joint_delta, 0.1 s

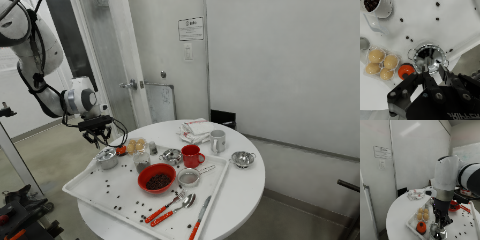R joints 8 44 18 -107 -24 148 -15, 554 280 131, 0 0 -100, -84 54 0, 28. Camera 137 -514 610, 73 52 -44, 53 -84 -11

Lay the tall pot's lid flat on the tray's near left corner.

R500500499503495499493501
